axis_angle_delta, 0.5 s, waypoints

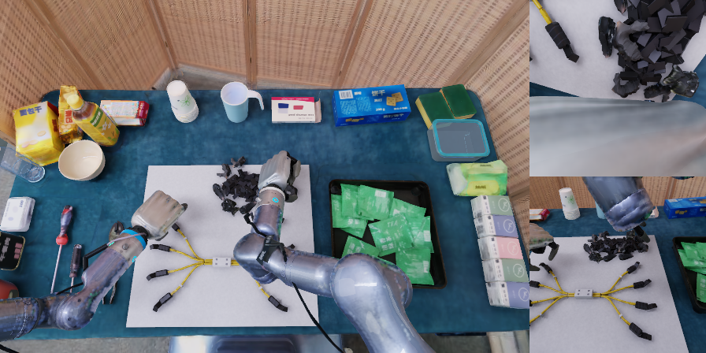R 502 -89 71, -5 -29 -96, 95 28 -14, 59, tips -27 82 128, -38 133 140, -48 81 99, -53 75 77, -67 75 62. L 405 214 44, -1 0 -100, 84 -55 0, 36, tips 0 87 125, 16 119 147, 21 86 90, 34 80 75, 51 84 68. Camera 222 -29 840, 37 1 -93, 1 -100 0

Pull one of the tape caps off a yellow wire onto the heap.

right position: -0.5 -0.1 1.0; rotation: 0.76 0.37 -0.54 0.8; gripper: 6.7; thumb: 0.0 0.0 0.0; index: 0.0 0.0 0.0
left position: 0.0 0.0 0.0; rotation: 0.80 0.39 -0.45 0.1; gripper: 3.4; thumb: 0.0 -0.1 0.1; index: 0.0 0.0 0.0
